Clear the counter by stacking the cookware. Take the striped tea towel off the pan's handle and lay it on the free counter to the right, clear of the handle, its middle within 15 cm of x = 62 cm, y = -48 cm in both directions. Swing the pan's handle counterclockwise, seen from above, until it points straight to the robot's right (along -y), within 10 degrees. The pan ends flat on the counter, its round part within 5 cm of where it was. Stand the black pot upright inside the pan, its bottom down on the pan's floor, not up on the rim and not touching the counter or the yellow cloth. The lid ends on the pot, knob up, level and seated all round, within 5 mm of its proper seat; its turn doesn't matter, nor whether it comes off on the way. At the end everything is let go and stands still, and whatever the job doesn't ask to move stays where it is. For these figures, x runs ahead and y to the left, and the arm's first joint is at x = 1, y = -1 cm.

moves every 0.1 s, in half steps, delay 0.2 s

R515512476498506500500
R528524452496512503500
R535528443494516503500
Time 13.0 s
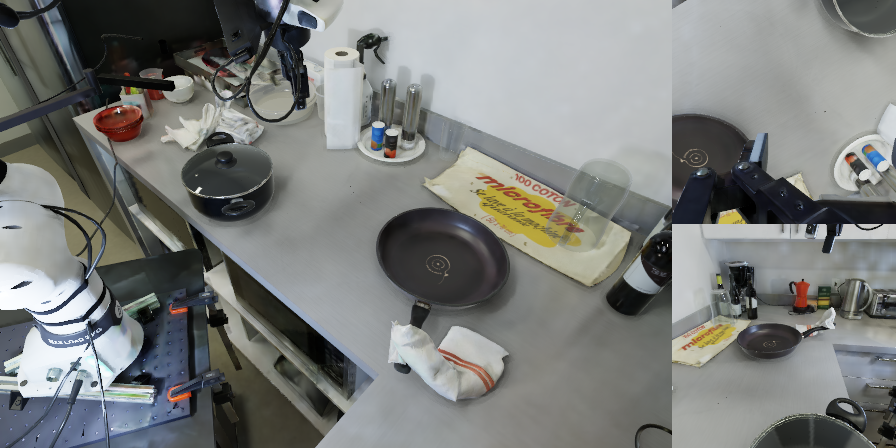C545 R480591429499596527469474591088e376524350

R545534431492518501500
R549538427490520501500
R550540424490522501500
R539530442492518501500
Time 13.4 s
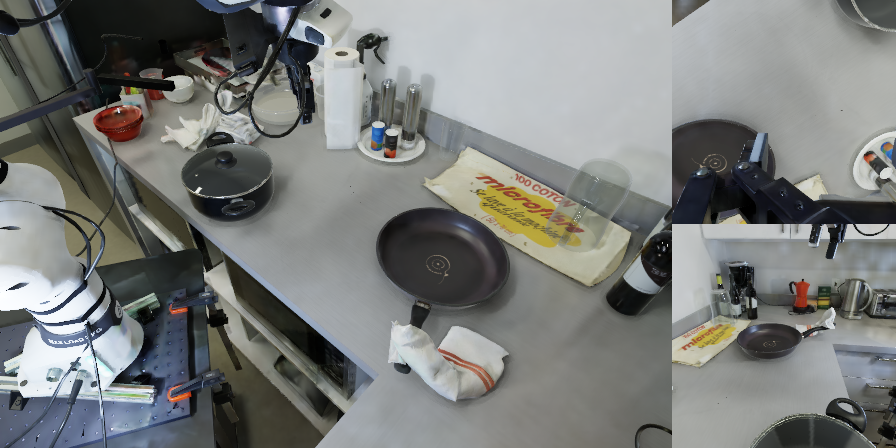C545 R484595421499597526475475594088e377524350

R539530442492518501500
R542532438492520499500
R547536427490522499500
R538528440492518501500
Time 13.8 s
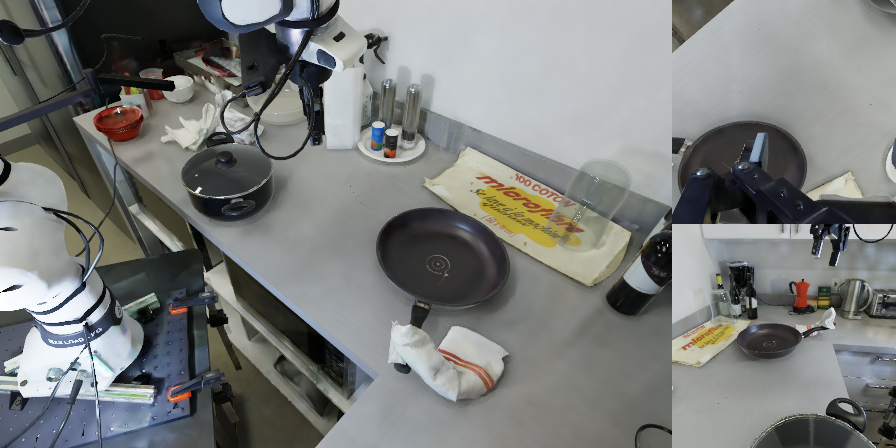C545 R490600412500597522484478596088e379523350

R540530438492518501500
R544532435492520501500
R549536427490522501500
R539530442492518501500
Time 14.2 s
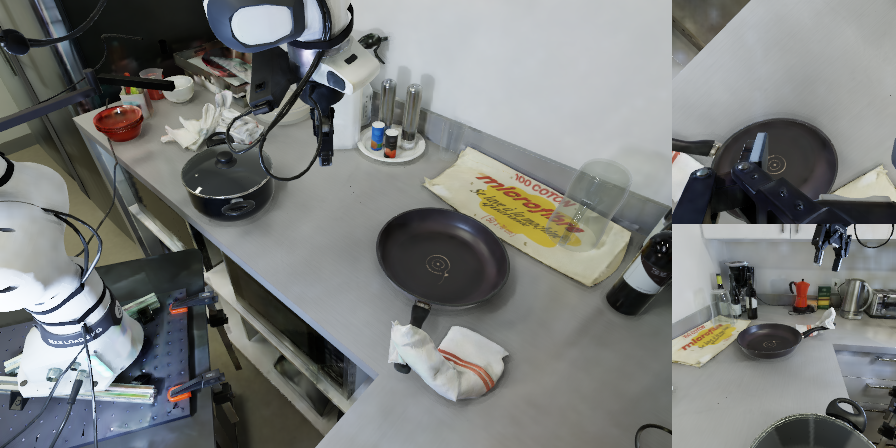C545 R495605402501598519492481598088e382523351

R540532440492518501500
R544532435490520501500
R549536427490522501500
R541526442492516501500
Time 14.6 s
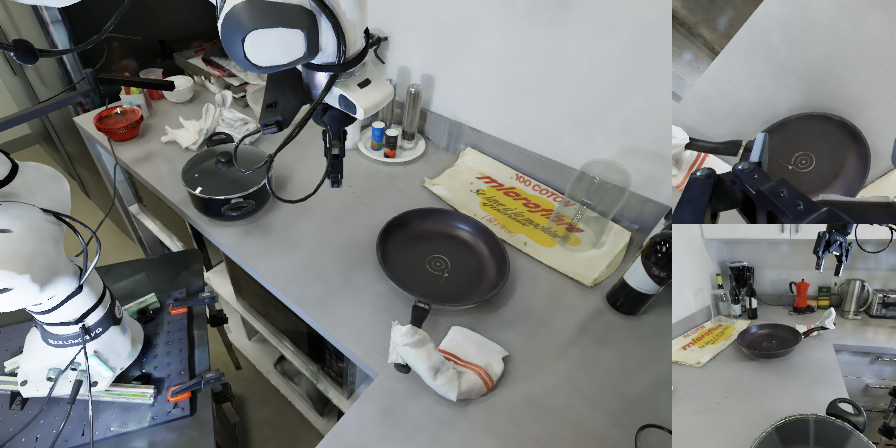C545 R501610393502599516501484599088e385523351

R542528440492518501500
R548528435490518501500
R554530426490522501500
R547522443492518501500
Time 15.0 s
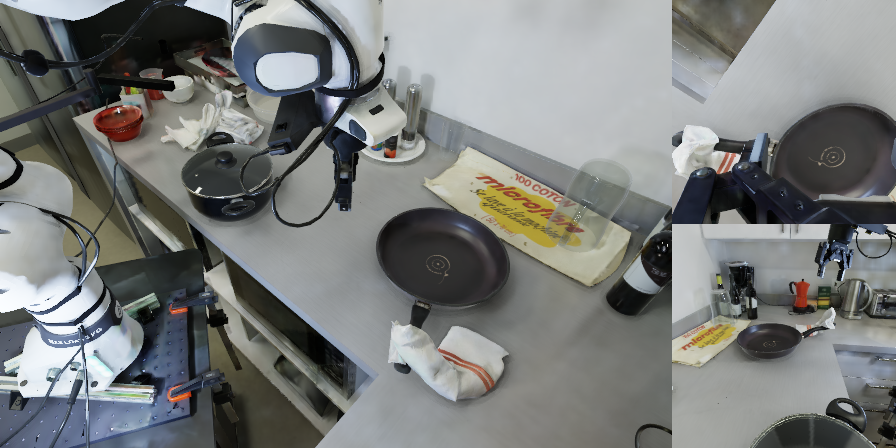C545 R505615384502599513510487599088e389523352

R548526441490518503500
R552528436490518503500
R559532427490522501500
R548524441492518501500
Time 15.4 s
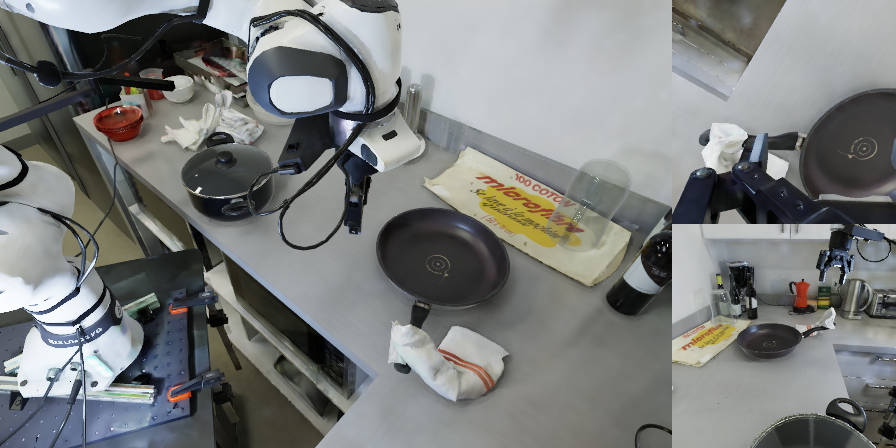C545 R510620375501600510519490598088e394524352

R550526439490518501500
R552528434490518503500
R557532428490520501500
R548524441492516501500
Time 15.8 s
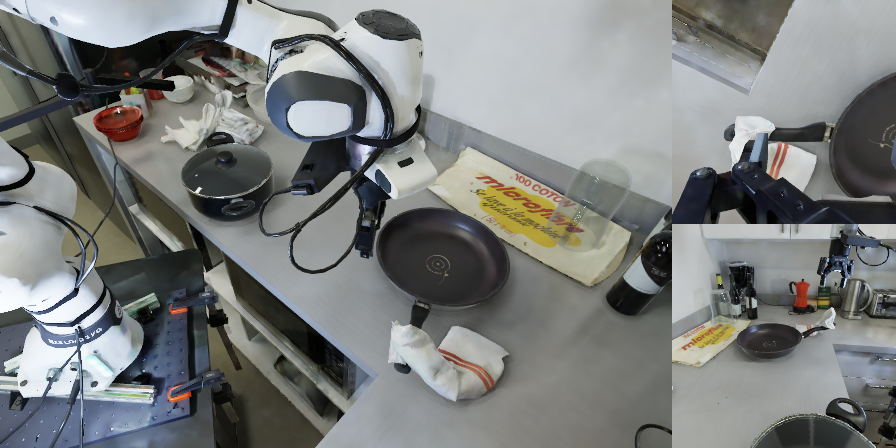C545 R515624367501600507526493596088e399524352

R550530439492514501500
R552534436492512501500
R553538432492512501500
R546532441494510501500
